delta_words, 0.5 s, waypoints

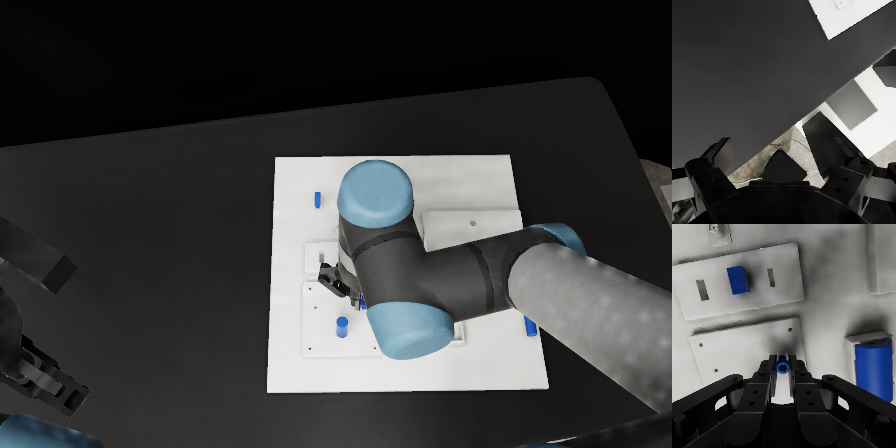R 41 857 346, 0 100 0, 99 0 -16, 11. L -270 584 164, 2 100 1, 86 -1 -50, 85. Camera 900, 0 88 48, 100 0 0

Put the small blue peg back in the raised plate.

R left 1 up 10 away 1 close 11
